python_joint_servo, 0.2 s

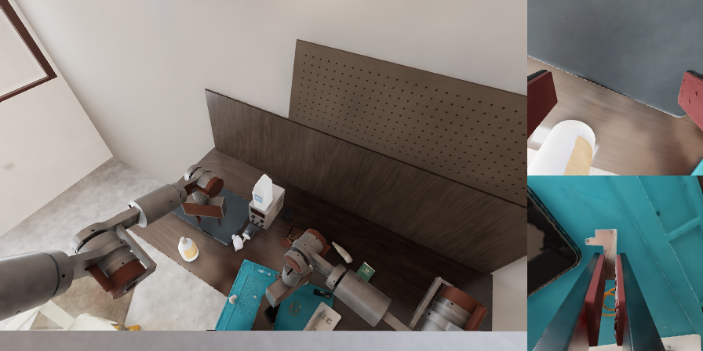R joints 123 -92 -143 -61 25 85 10, 311 -90 40, 0 0 -100, 58 -81 0, 6. L joints -125 -102 131 -36 -15 70 -29, 574 209 84, 1 0 -100, -12 -99 0, 78. Torso joints 364. Base. Camera 62 -1 981, 64 -1 -76, 0 -100 1
right.servo_j([2.138, -1.604, -2.491, -1.073, 0.430, 1.475, 0.180])
right.gripper.move(0.006)
left.servo_j([-2.178, -1.784, 2.285, -0.622, -0.256, 1.217, -0.502])
left.gripper.move(0.078)
torso.move(0.364)
base.move(0.000, 0.000, 0.000)

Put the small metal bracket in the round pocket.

right.servo_j([2.155, -1.625, -2.488, -1.023, 0.433, 1.451, 0.190])
right.gripper.move(0.000)
